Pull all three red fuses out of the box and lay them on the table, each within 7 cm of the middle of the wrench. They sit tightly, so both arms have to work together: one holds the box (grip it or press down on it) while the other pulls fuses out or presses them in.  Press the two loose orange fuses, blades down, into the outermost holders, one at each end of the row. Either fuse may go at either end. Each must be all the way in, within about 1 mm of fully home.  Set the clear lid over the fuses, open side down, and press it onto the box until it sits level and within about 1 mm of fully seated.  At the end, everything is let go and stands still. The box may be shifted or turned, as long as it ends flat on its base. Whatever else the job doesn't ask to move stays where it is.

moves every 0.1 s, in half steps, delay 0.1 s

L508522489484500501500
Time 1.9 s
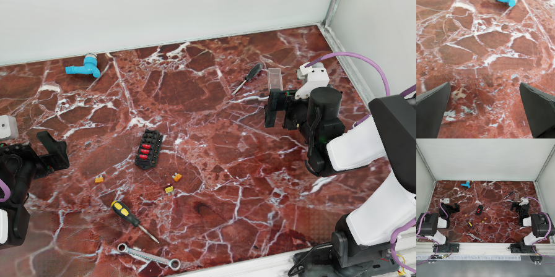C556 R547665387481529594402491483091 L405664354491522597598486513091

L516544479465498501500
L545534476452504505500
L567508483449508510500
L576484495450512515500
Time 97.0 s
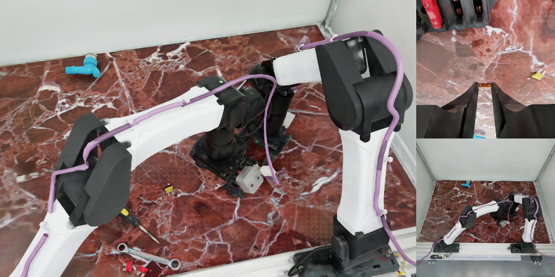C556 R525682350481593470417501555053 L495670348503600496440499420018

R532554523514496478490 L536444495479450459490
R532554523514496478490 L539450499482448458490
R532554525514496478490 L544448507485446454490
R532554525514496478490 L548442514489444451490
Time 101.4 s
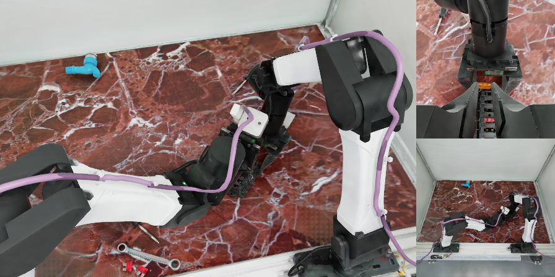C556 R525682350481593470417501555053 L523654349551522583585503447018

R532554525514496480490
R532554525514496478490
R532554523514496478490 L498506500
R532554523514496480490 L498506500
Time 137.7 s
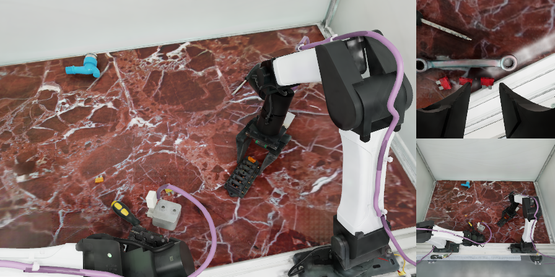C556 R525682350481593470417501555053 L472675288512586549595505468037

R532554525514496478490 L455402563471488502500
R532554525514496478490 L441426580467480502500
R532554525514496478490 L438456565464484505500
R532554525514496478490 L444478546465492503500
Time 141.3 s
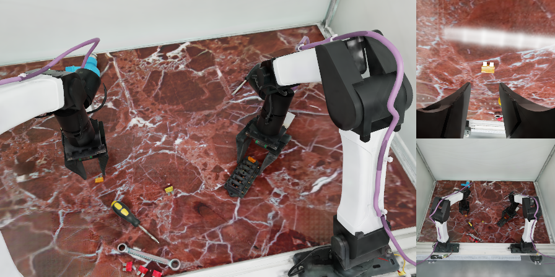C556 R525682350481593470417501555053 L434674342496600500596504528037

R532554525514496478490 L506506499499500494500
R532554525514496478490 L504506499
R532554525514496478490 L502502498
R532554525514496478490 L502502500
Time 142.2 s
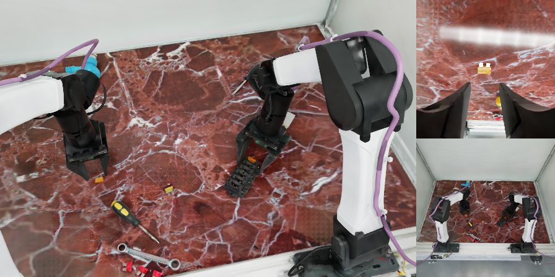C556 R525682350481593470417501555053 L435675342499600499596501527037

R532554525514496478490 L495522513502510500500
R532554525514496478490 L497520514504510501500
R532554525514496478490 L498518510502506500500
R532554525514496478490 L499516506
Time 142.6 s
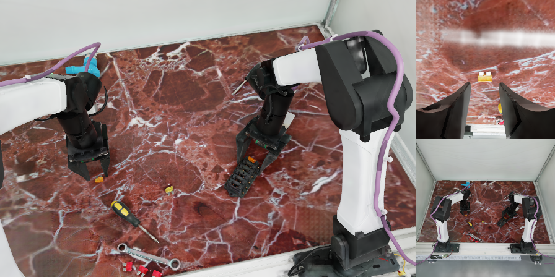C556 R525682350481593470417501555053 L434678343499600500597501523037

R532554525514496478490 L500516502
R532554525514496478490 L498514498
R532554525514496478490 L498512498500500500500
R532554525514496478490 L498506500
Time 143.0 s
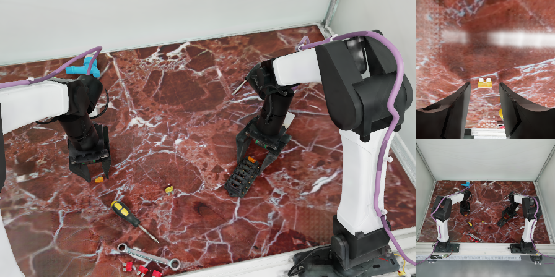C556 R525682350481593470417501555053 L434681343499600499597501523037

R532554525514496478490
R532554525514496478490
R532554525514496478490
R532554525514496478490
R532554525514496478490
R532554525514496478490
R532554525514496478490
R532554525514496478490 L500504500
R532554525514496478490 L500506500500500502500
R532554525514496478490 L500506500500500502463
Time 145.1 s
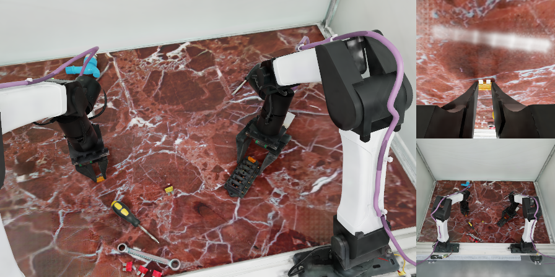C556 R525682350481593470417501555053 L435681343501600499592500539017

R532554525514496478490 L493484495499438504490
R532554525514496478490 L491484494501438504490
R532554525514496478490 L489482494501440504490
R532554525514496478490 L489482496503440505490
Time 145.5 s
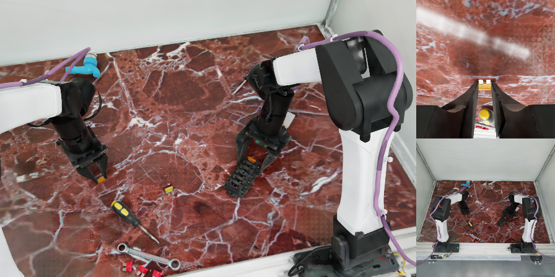C556 R525682350481593470417501555053 L435681343501600498578500562017

R532554525514496478490 L488486498503448505490
R532554525514496478490 L488490500505456505490
R532554525514496478490 L488492500503470505490
R532554525514496478490 L488494498503480505490
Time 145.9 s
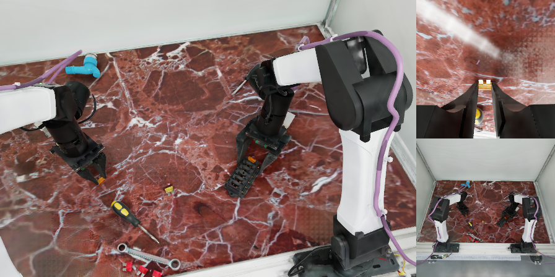C556 R525682350481593470417501555053 L434681342502600498565501576018

R532554525514496478490 L488494498501488504521
R532554525514496478490 L488494498501492504521
R532554525514496478490 L488494498501492506519
R532554525514496478490 L493494503505494505500
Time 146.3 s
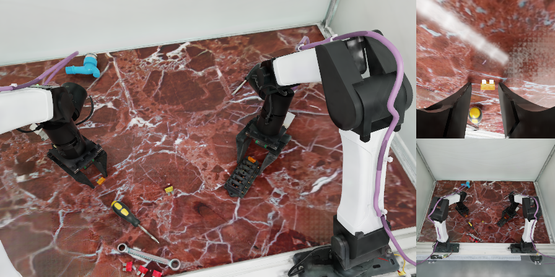C556 R525682350481593470417501555053 L433681342502600496563502578036

R532554525514496478490 L495494505505494505500
R532554525514496478490 L495494505505494505500
R532554525514496478490 L495494505505494505500
R532554525514496478490 L494478501503494505500
R532554525514496478490 L493462495499496506500
R532554525514496478490 L494450501503496505500
R532554525514496478490 L494438509507498505500
R532554525514496478490 L497440514510540502500
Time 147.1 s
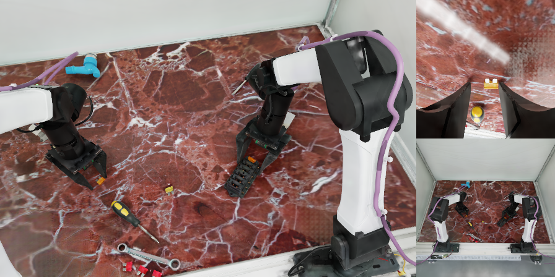C556 R525682350481593470417501555053 L433680340501600494563504578037

R532554525514496478490 L497444518512580502500
R532554525514496478490 L498456512510618500500
R532554525514496478490 L499466504506638501500
R532554525514496478490 L500474500504650503500
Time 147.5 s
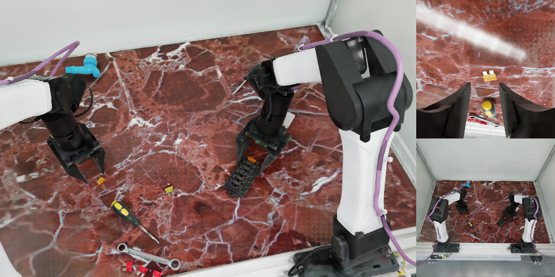C556 R525682350481593470417501555053 L432675342501600499588499547037

R532554525514496478490 L498480500502654502500
R532554525514496478490 L494482499502656502500
R532554525514496478490 L493482503502656502500
R532554525514496478490 L495482505502658502500
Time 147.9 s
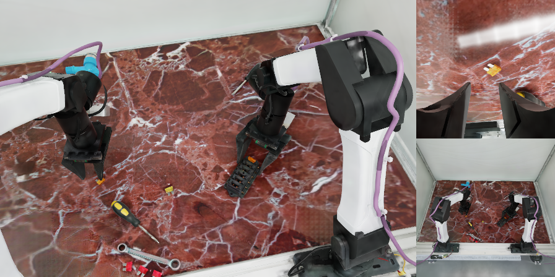C556 R525682350481593470417501555053 L432675340501600499598499478037

R532554525514496478490 L496482507502658500500
R532554525514496478490 L497482506502658500500
R532554525514496478490 L496482501502658500500
R532554525514496478490 L497478504504658499500
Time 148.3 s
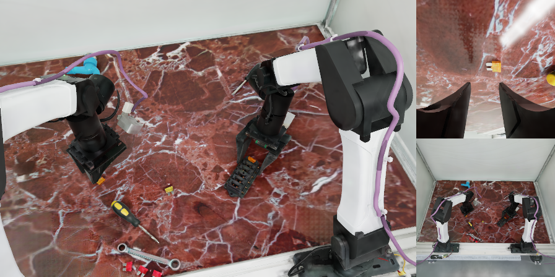C556 R525682350481593470417501555053 L430676340499600497565498424037

R532554525514496478490 L502470511507658497500
R532554525514496478490 L505466517509660496500
R532554525514496478490 L507470518509660496500
R532554525514496478490 L511474516513628507500
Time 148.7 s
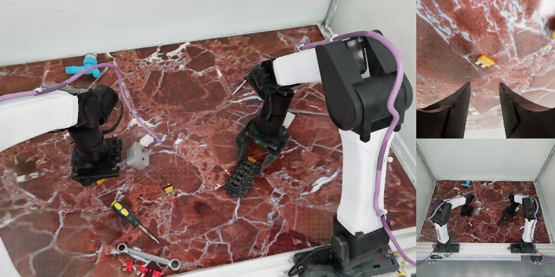C556 R525682350481593470417501555053 L428676340499600496490496401037

R532554525514496478490 L517478520517596518500
R532554525514496478490 L524480515520568520500
R532554525514496478490 L525482509520548520500
R532554525514496478490 L518482503517534516500
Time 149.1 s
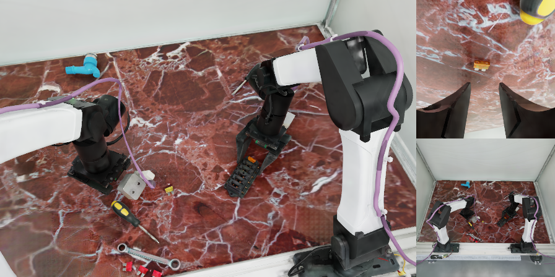C556 R525682350481593470417501555053 L430677341492600501453497412037

R532554525514496478490 L513478505518524512500
R532554525514496478490 L513476505515516507500
R532554525514496478490 L512478500511512506500
R532554525514496478490 L513478496507510504500
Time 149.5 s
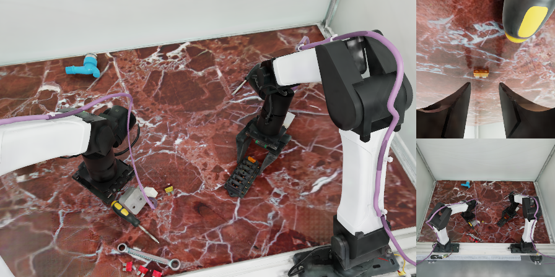C556 R525682350481593470417501555053 L432678340487599506443498418037

R532554525514496478490 L511480494506508501500
R532554525514496478490 L507478495506506501500
R532554525514496478490 L506476499506504499500
R532554525514496478490 L506474503506504499500
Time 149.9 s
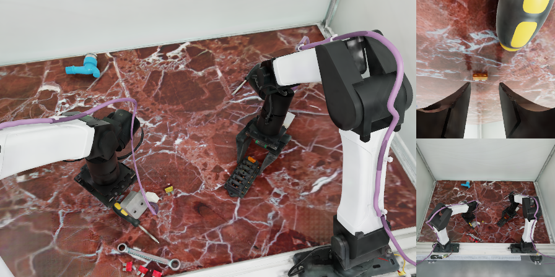C556 R525682350481593470417501555053 L433678339486599507441497419037

R532554525514496478490 L506476503506504499500
R532554525514496478490 L506476503506504499500
R532554525514496478490 L506478501506504499500
R532554525514496478490 L502486498
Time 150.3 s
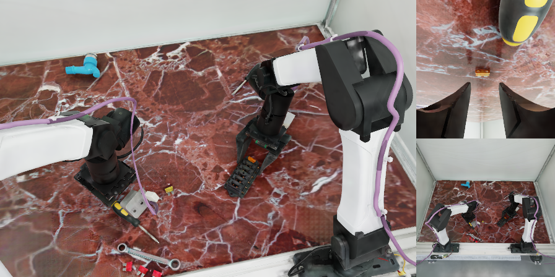C556 R525682350481593470417501555053 L433676340487599509440499420037

R532554525514496478490 L499496496
R532554525514496478490 L497504493
R532554525514496478490 L495506493
R532554525514496478490 L497504495
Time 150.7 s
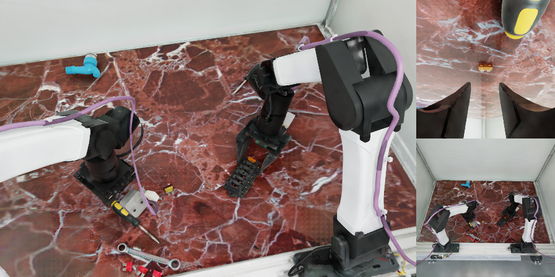C556 R525682350481593470417501555053 L434675340487599511439501420037

R532554525514496478490 L498504498
R532554525514496478490
R532554525514496478490
R532554525514496478490
R532554525514496478490 L508512502
R532554525514496478490 L514518501500502500500
R532554525514496478490 L518524502
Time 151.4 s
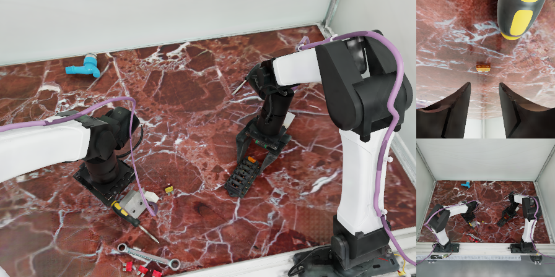C556 R525682350481593470417501555053 L434675339486599510439500421037

R532554525514496478490 L518524503502502498500
R532554525514496478490 L511524504
R532554525514496478490 L507522505
R532554525514496478490 L505522505
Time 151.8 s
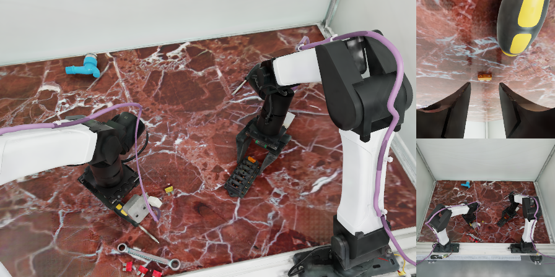C556 R525682350481593470417501555053 L435678338486599510437499422037

R532554525514496478490 L504522503502498498500
R532554525514496478490 L504520501500498500500
R532554525514496478490 L504514503
R532554525514496478490 L505510505
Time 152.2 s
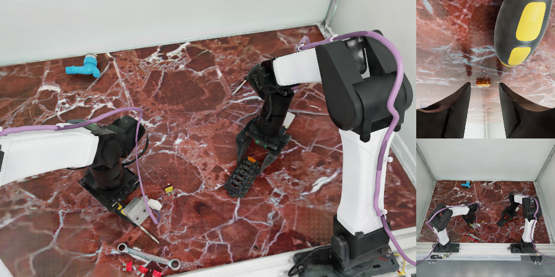C556 R525682350481593470417501555053 L435680338486599509437499422037

R532554525514496478490 L505508505
R532554525514496478490 L505506507
R532554525514496478490 L505506507
R532554525514496478490 L503504505
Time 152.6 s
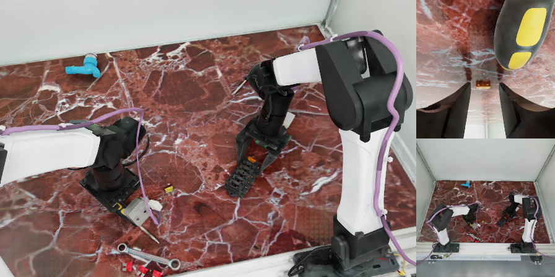C556 R525682350481593470417501555053 L435681338486599509437498422037

R532554525514496478490 L503502505
R532554525514496478490 L502502502
R532554525514496478490
R532554525514496478490 L500504498
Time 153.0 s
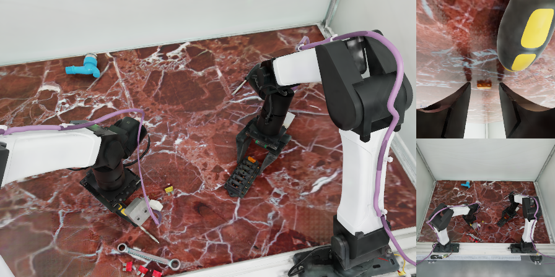C556 R525682350481593470417501555053 L435681338485598510437499422037

R532554525514496478490 L501508494496498497500
R532554525514496478490 L501506494496500497463
R532554525514496478490 L501506494496500497463
R532554525514496478490 L502506492496500499475
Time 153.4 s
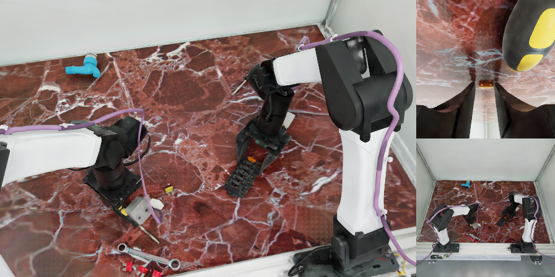C556 R525682350481593470417501555053 L435681339485598511438499422018

R532554525514496478490 L502506492494500497484
R532554525514496478490 L502506492494500497484
R532554525514496478490 L502506492496500497484
R532554525514496478490 L501474472482500488490
R532554525514496478490 L503442454467500479490
R532554525514496478490 L521414457463488468490
R532554525514496478490 L536390474469478461490
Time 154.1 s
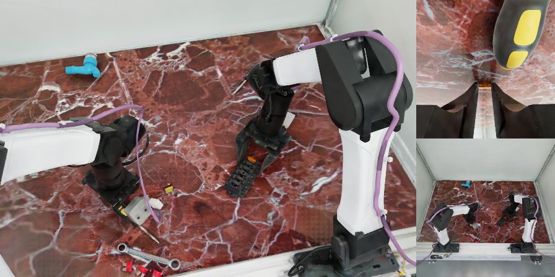C556 R525682350481593470417501555053 L436678336491600500440494420018

R532554525514496478490 L554398492481468460490
R532554525514496478490 L562420494483460460490
R532554525514496478490 L564444486483454462490
R532554525514496478490 L567454489485450462490
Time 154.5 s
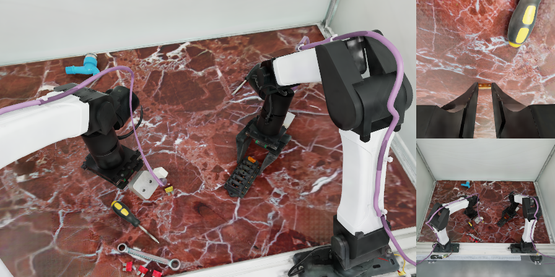C556 R525682350481593470417501555053 L443668337507600494449499414018

R532554525514496478490 L571462493485450462490
R532554525514496478490 L574466496487450461490
R532554525514496478490 L575464501490452459490
R532554525514496478490 L580462506494452458490
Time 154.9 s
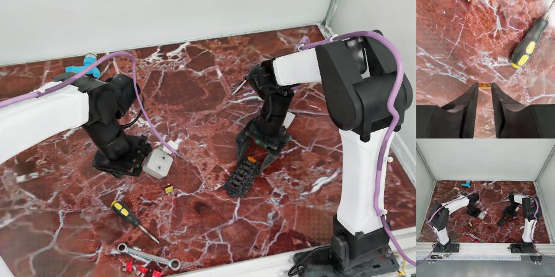C556 R525682350481593470417501555053 L451665336524597491470499404018

R532554525514496478490 L585458513498452457490
R532554525514496478490 L588452517503452456490
R532554525514496478490 L588448517507452453490
R532554525514496478490 L584444517509452453490
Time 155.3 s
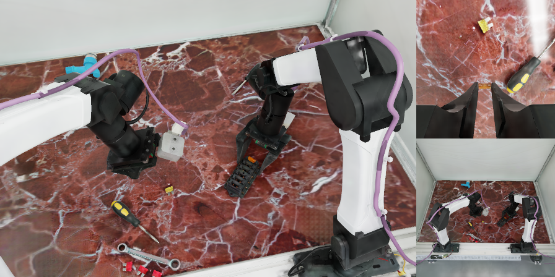C556 R525682350481593470417501555053 L461664336540592495493497400018

R532554525514496478490 L583440514514452452490
R532554525514496478490 L584436521516452450490
R532554525514496478490 L584436521520452451490
R532554525514496478490 L583434524522452449490
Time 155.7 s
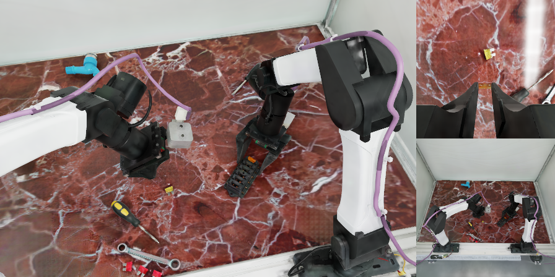C556 R525682350481593470417501555053 L470662335554584507515498401018

R532554525514496478490 L582430526524452450490
R532554525514496478490 L580428530528450450490
R532554525514496478490 L577424535532448453490
R532554525514496478490 L572424537536444454490
